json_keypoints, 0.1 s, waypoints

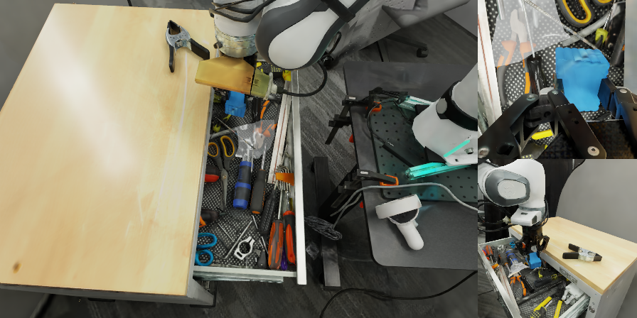R 519 0 -20, 1 1 -100, 99 -14 1, 36. Camera 483 448 559, 3 -45 -89, -100 -8 1
{"arm": {"points": [517.4, -1.2, 100.2, 490.9, 3.4, -20.0, 546.2, -4.1, -19.5]}}

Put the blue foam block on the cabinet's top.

{"arm": {"points": [517.4, -2.1, 164.5, 507.3, -0.2, 44.5, 527.3, -3.1, 44.5]}}
